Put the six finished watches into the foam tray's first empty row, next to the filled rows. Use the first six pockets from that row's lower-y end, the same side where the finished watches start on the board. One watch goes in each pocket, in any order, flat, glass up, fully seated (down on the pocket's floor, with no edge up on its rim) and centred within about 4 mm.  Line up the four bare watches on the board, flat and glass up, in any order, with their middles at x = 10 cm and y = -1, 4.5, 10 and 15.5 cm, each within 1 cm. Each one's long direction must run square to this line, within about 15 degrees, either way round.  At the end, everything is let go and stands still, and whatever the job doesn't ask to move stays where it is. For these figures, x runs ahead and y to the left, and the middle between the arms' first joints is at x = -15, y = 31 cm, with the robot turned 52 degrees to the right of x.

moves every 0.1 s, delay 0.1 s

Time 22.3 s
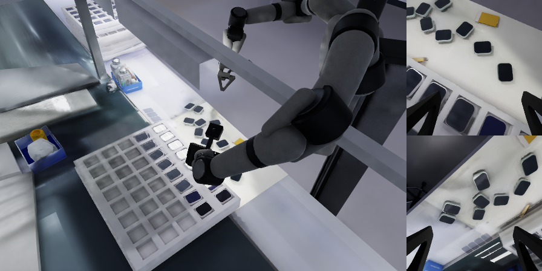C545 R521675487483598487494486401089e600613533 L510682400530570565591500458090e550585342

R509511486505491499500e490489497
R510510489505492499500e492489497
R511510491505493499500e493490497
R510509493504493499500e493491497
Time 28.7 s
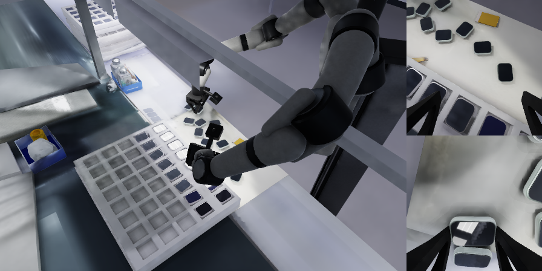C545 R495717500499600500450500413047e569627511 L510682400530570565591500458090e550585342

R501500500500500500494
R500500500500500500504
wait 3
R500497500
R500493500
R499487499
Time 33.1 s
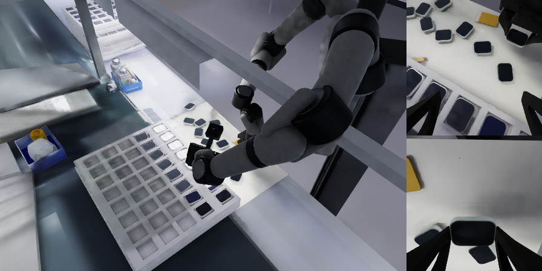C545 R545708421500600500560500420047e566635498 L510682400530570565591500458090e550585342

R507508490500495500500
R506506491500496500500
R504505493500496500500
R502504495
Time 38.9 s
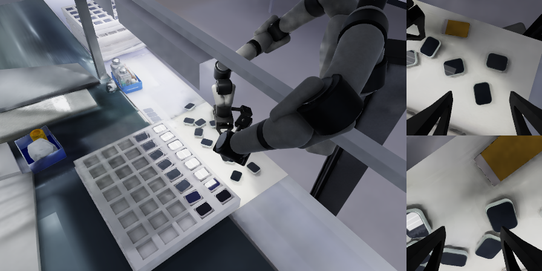C545 R519708457499600500507500400060e574627514 L532687410534580549582500443063e553580343

R488501522501509499500 L511503507498503502500
R490501520501508499500 L509504507499503502500
R485501526500511499500 L512508507498503502500
R478500532500514500500 L519509510497505502500
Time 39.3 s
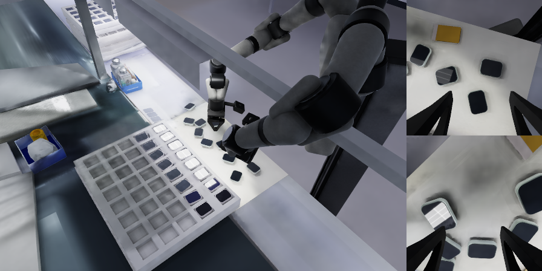C545 R514709466500600500496500400060e574626515 L536688412535582546580500439063e552580344

R487500520501508500500 L512505507498503502500
R489500519500508499500 L509507506499503502500
R484500525500511499500 L509512505498504503500
R478500532500514500500 L515514508498505502500
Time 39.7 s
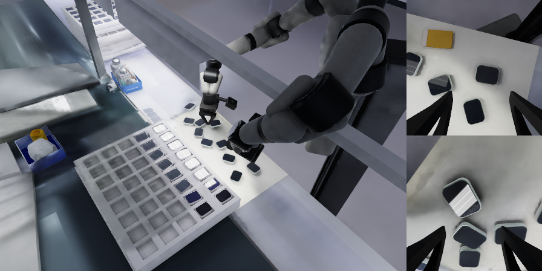C545 R506709477500600500479500402060e574625515 L541692415534585541576500435063e550581345

R487499517500508500500 L512508506499503501500
R487499515500507499500 L508511504498503501500
R482499520499510499500 L507516504498504502500
R478499531500513500500 L511519506498505502500
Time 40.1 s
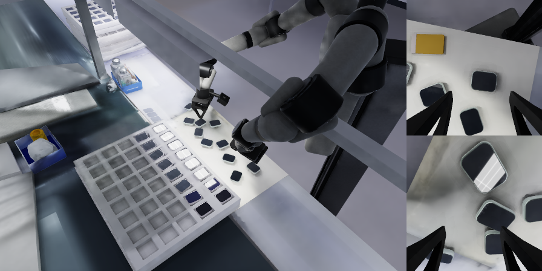C545 R501709485500600501467501406060e572625515 L545695416534586537573500432063e548583347

R488499518500507500500 L507513501498502502500
R490501515500506499500 L504513500498502502500
R486500515499507500500 L502516501498503502500
R484500521500509500500 L503516502498504502500
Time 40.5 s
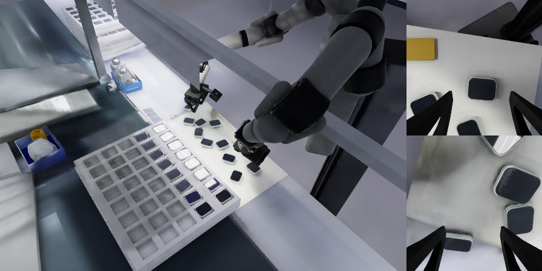C545 R494709494500600500454500411060e569624513 L548701418534588534570500429063e544586350

R488499517501507500500 L503513501499503502500e496513501
R492500509500505499500 L501510501e499510499
R492502504499504500500 L501509500499501501500
R494504506500503500500 L500508498
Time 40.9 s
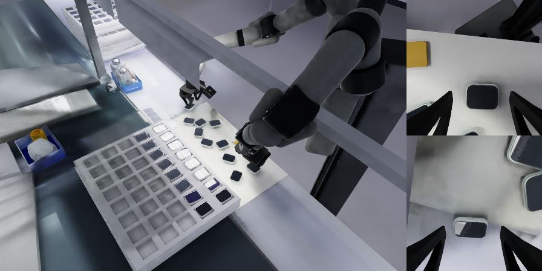C545 R489709502500600500443500418060e565624509 L550706419534589531567500425063e542591351

R496505505500503499500 L499507498
R497504503 L500506500499501501500
R497502501500501500500 L499506500
R497501500500501500500 L499505500
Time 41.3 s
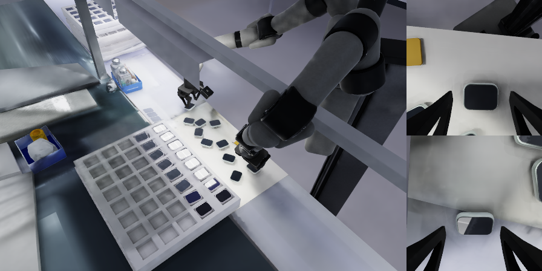C545 R487711505500600501440501420060e562624506 L550709418534590529566500425063e541593352

R497502501500502500500 L499505499
R498503502 L498504499499501502500
R498503502499502500500 L498504500
R499502501 L498503501
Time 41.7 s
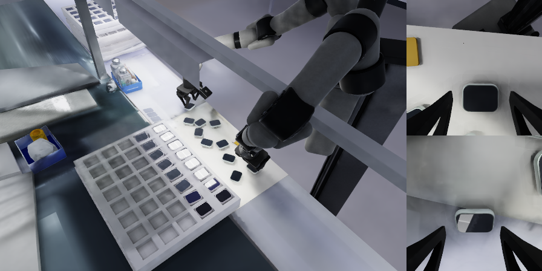C545 R486712506499600501438500422060e561624505 L550710418533590528565499424063e540594353

L499502500
R501500497 L499502499
R501500498 L498501499
L498501500
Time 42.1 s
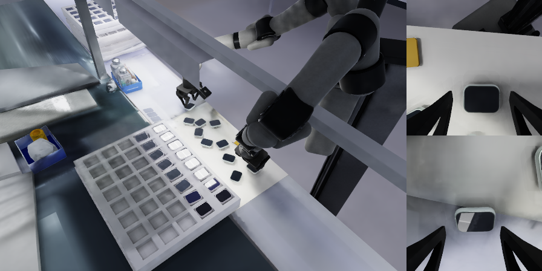C545 R486712507499600500437500422060e561624504 L550710418533590528565500424063e540594353

L498501500
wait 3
R502500498 L499502499
R503500497500499499500 L499503498
R502499497501498500500 L499503498500499500500
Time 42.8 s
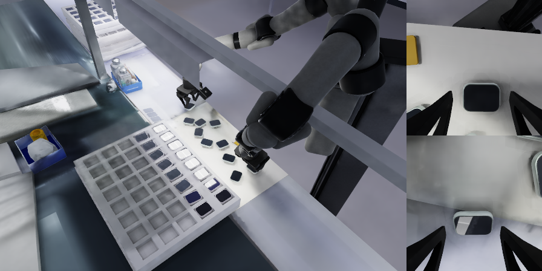C545 R486712505500600500438500421060e561624505 L549711418532591527565500424063e540594353

R503500499 L499503499
R503500498 L499503499
R502500500 L499502499
R503504501 L499502501
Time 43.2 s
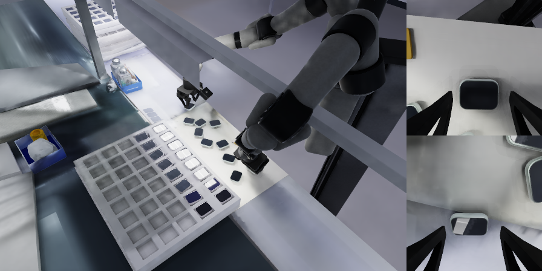C545 R487712504500600500440500420060e562624506 L549713416532591527566499425063e540595353

R502505501 L500503502
R501506501 L501504503
R500505501 L502502503
R500505500 L501502502
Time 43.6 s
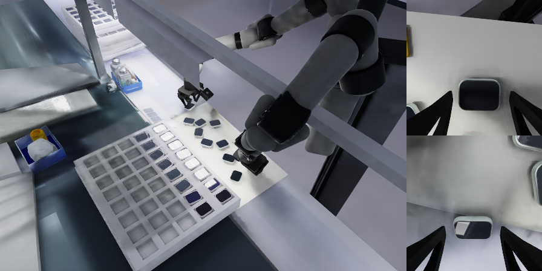C545 R487713505500600501439501421060e562625506 L548714416532591527566499425063e540596353

R500505498 L500504502
R500506499 L500504502
R501506500 L501503503
R501504499 L501500503
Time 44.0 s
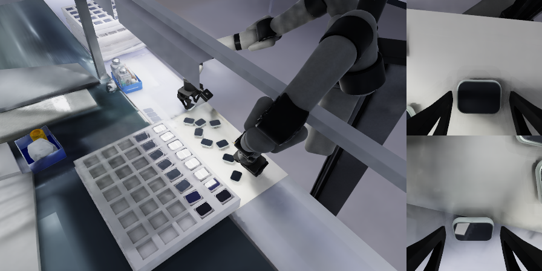C545 R487714505500600501439501421060e562625505 L548716416532591527566499425063e539598354

R501502498 L501499502
L500499502
L500499502
L500499502
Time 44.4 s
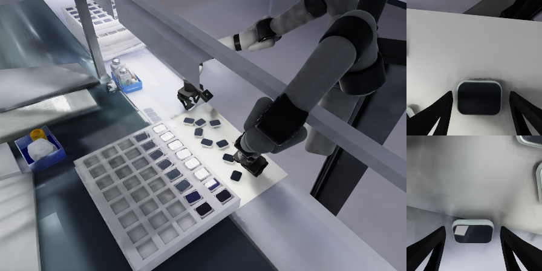C545 R487715505500600501439501421060e562625505 L548716416532591527566499425063e539598354

L501499502
hold
hold
hold
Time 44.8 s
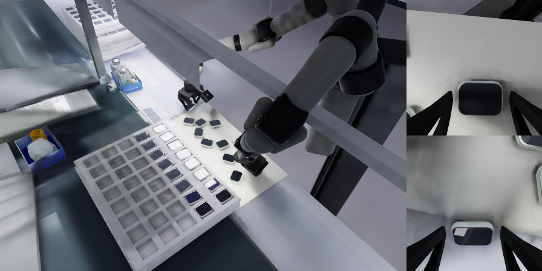C545 R487715504500600501439501421060e562626505 L548716417532591527566500425063e539598354

R500500500499499500480 L500499501501499499479
R500500500499499500480 L500499501501499499479
R501501502500500500490 L500500499500499500490
L500501498499499500495
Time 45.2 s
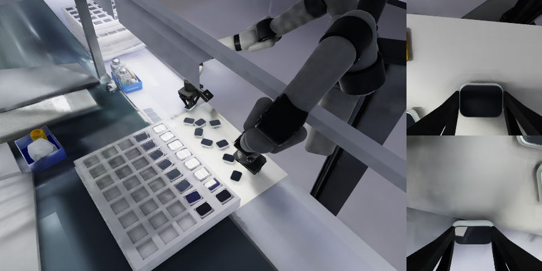C545 R487715505500600500439500421039e562626505 L549716417532590528566500425048e539598354

L500500499499499500495
L500500499500500500495
L500500498500500500505
L500500500
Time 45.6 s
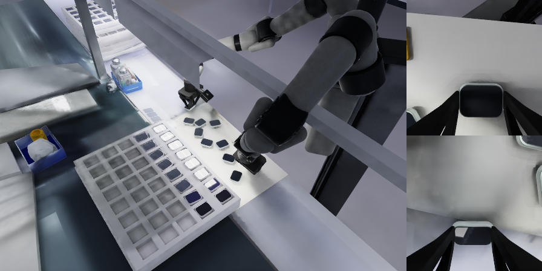C545 R487715504500600500439500420039e562626505 L548716417532590528566500425048e539598354

hold
hold
R500500500500500500522
R500500500500500500522
R500500500500500500512
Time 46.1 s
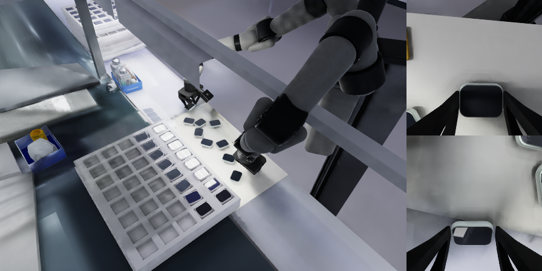C545 R487715504500600500439500420054e562626505 L548716417532590528566500425048e539598354

hold
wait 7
R500495500
R500490500
R500486502
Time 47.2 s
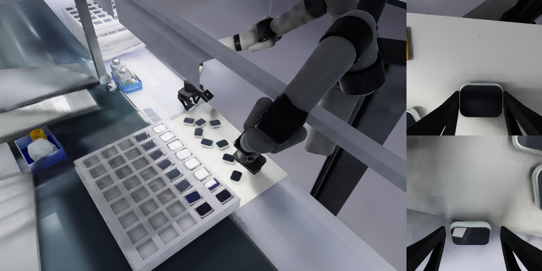C545 R487714503500600499440499420060e562625505 L548716417532590528566500425048e539598354

R500485505
R499490505
R498496503
R500499503
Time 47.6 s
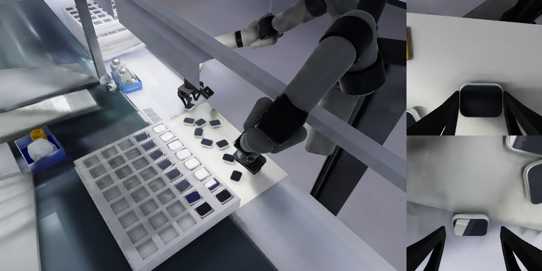C545 R487711503499600499440499420060e564624508 L548716417532590528566500425048e539598354

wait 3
R501501502501501499505
R502503503501501499505
R502503504
R501504502
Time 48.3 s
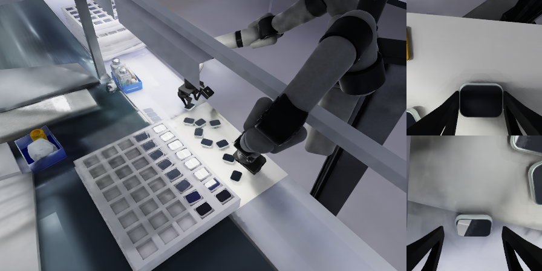C545 R488711504500600500440500420064e564624508 L548716417532590528566500425048e539598354

R501506501
R501507500
R500508496
R500508497
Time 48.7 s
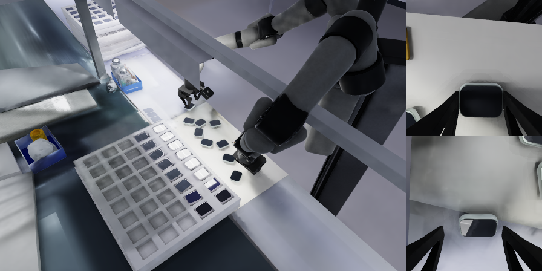C545 R488713506500600501439501421064e563624507 L548716417532590528566500425048e539598354

R501507498
R501505497
R501503497
R501501498
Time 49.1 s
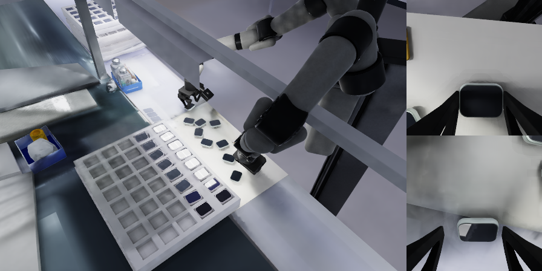C545 R488714506500600501439501421064e562625506 L548716417532590528566500425048e539598354

R501501498
R501501498
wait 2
R500500499500500501476
R500500500500500500476
R499500500500500500487
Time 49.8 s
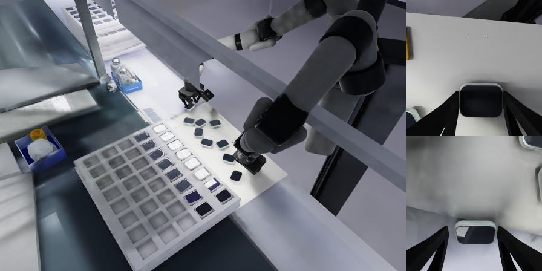C545 R488715505500600501439500421046e563626506 L548716417532590528566500425048e539598354

hold
hold
hold
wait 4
R500500500500500500527
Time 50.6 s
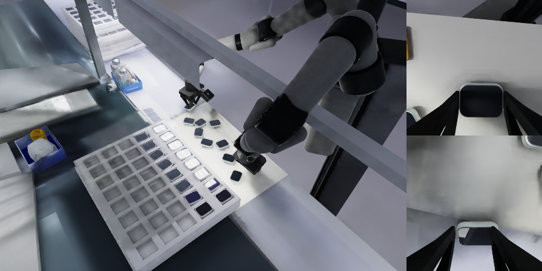C545 R488715505500600500439501421039e563626506 L548716417532590528566500425048e539598354

R500500500500500500526
R500500500500500500515
hold
hold
